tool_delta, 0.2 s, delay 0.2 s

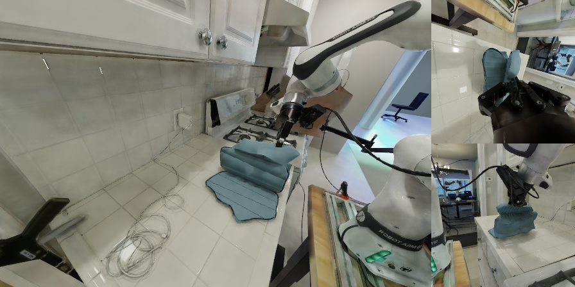R 261 259 453, -35 70 -62, -21 -70 -68, 7. Camera 455, 4 51 86, 100 -7 0

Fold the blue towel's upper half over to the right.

R507433466472498500493
